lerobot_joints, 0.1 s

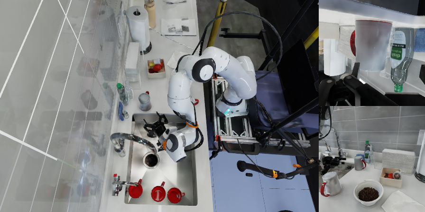R joints 1 55 46 -120 -102 65 156, 509 145 76, 57 -80 -16, 81 59 -5, 88. Camera 419 673 1262, 3 -45 -89, -100 -7 0
{"j1.pos": 0.5, "j2.pos": 54.5, "j3.pos": 45.9, "j4.pos": -120.2, "j5.pos": -101.9, "j6.pos": 65.5, "j7.pos": 156.4, "grip.pos": 100}

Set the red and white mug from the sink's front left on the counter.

{"j1.pos": -2.6, "j2.pos": 51.8, "j3.pos": 50.6, "j4.pos": -124.4, "j5.pos": -100.2, "j6.pos": 70.8, "j7.pos": 151.9, "grip.pos": 100}
